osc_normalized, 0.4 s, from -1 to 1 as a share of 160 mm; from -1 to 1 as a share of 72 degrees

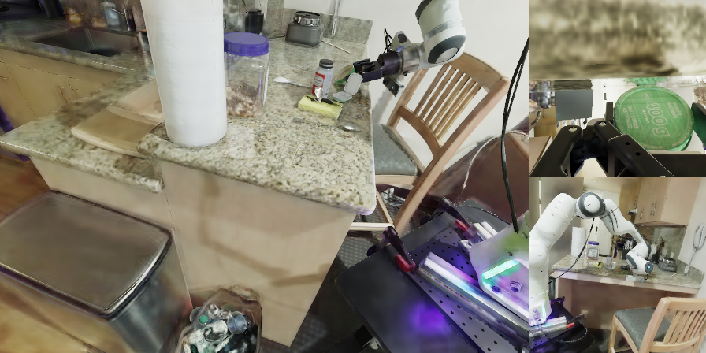R 657 -60 26, 47 81 -35, -85 52 5, 71. Camera 33 631 329, 63 -41 -66, -49 -87 8

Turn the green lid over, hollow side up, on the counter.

[-0.030, -0.052, -0.109, -0.010, 0.010, 0.001, 0.30]
